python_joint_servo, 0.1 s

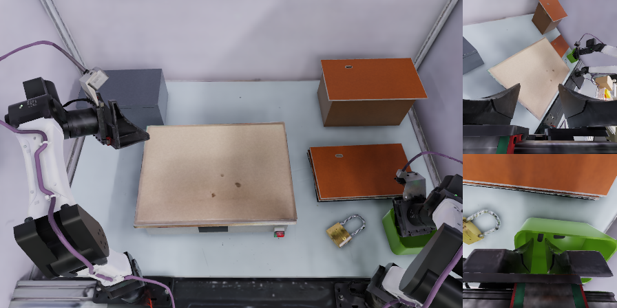R joints -35 73 33 -36 -17 -44, 185 -404 22, 38 9 -92, 19 -98 -2, 25. L joints 25 85 88 -75 67 38, 298 283 301, 51 -78 -36, -62 -62 48, 86. Camera -169 34 937, 54 3 -84, 4 -100 -2
right.servo_j([-0.608, 1.267, 0.583, -0.627, -0.298, -0.763])
right.gripper.move(0.025)
left.servo_j([0.439, 1.475, 1.542, -1.308, 1.168, 0.671])
left.gripper.move(0.086)

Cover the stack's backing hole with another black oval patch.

right.servo_j([-0.618, 1.279, 0.570, -0.575, -0.309, -0.770])
